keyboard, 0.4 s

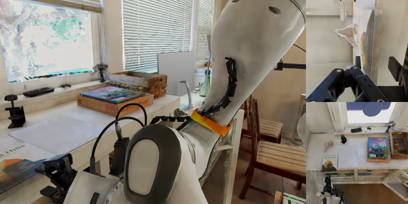R -231 281 360, -86 13 49, 11 99 -7, 49. Camera 303, 0 29 96, 100 0 0

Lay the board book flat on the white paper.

> a21 f6 w13 i1 j2 x7
